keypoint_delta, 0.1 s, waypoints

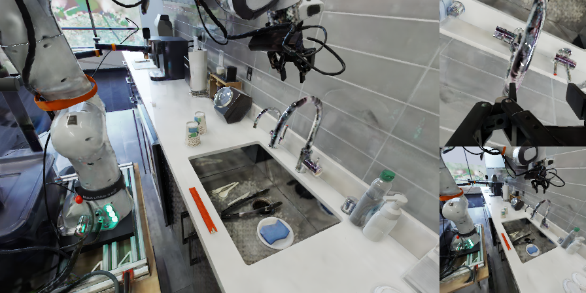R 242 200 684, 38 91 18, -70 15 69, 61. Camera 811, 3 57 82, 100 -5 0

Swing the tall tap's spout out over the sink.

R506500500497499501504498496
